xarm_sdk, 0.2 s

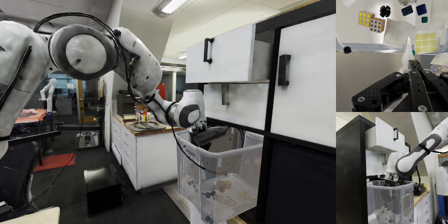R 728 100 204, 26 8 -96, -96 12 -25, 2. Camera 227 -454 542, 49 86 -15, 87 -49 2
arm.set_servo_cartesian([728.1, 99.6, 204.0, -165.5, 6.0, -95.6])
arm.set_gripper_position(18)

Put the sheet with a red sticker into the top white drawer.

arm.set_servo_cartesian([714.1, 97.8, 262.2, -156.8, 5.2, -99.1])
arm.set_gripper_position(0)
